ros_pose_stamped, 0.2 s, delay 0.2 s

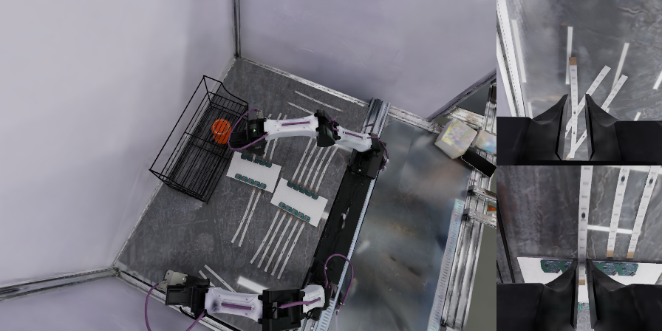R 445 -109 41, 6 -32 -94, -99 -16 0, 8. L 414 474 42, 32 3 -95, 12 -99 1, 19. Camera 305 291 1142, 12 -28 -95, -91 -42 1
right_pose: {position: {x: 0.4445, y: -0.1092, z: 0.0412}, orientation: {x: 0.751, y: -0.639, z: 0.128, w: 0.106}}
right_gripper: {position: 0.0082}
left_pose: {position: {x: 0.4137, y: 0.4737, z: 0.0420}, orientation: {x: -0.985, y: -0.060, z: -0.161, w: 0.007}}
left_gripper: {position: 0.0189}

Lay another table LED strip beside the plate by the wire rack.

right_pose: {position: {x: 0.4351, y: -0.1104, z: 0.0493}, orientation: {x: 0.747, y: -0.639, z: 0.136, w: 0.127}}
right_gripper: {position: 0.0000}
left_pose: {position: {x: 0.4158, y: 0.4739, z: 0.0432}, orientation: {x: -0.984, y: -0.059, z: -0.165, w: 0.006}}
left_gripper: {position: 0.0188}
